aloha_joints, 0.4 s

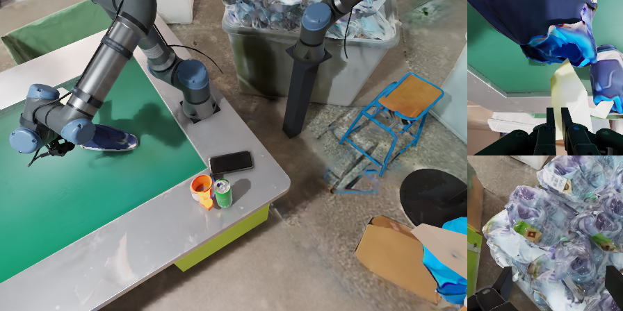R joints -72 -53 -112 -76 83 15, 372 -362 420, 49 2 -87, 1 -100 -1, 88. L joints 25 -105 -97 -108 59 -42, 78 788 193, 70 -28 -65, 28 95 -12, 9. Camera -845 591 1106, 43 -22 -87, -52 -85 -4
[0.431, -1.838, -1.688, -1.886, 1.032, -0.726, 0.10, -1.260, -0.927, -1.958, -1.328, 1.441, 0.255, 1.00]

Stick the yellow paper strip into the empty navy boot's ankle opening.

[0.436, -1.854, -1.753, -1.807, 1.034, -0.722, 0.00, -1.260, -0.927, -1.958, -1.328, 1.441, 0.255, 1.00]
